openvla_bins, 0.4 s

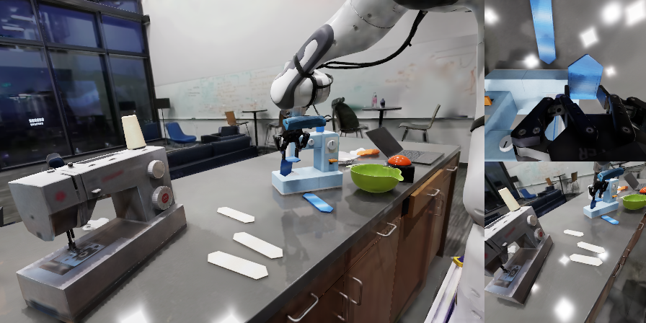R 187 -21 921, 3 89 46, -98 12 -16, 49. Camera 414, -7 -97 -25

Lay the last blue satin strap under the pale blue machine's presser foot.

155 125 151 128 128 128 27
